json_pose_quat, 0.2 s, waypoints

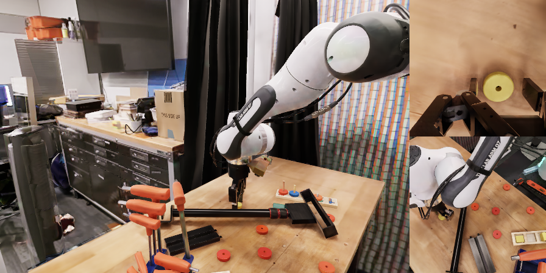R 626 -180 12, -1 0 -100, -35 94 0, 52. Camera 153 463 475, 68 -69 -25, -72 -70 -2
{"arm": {"position": [0.626, -0.180, 0.012], "rotation": [0.004, 0.178, -0.984, 0.000], "gripper": 0.052}}

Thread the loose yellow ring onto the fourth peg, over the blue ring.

{"arm": {"position": [0.628, -0.181, 0.014], "rotation": [0.002, 0.179, -0.984, -0.003]}}
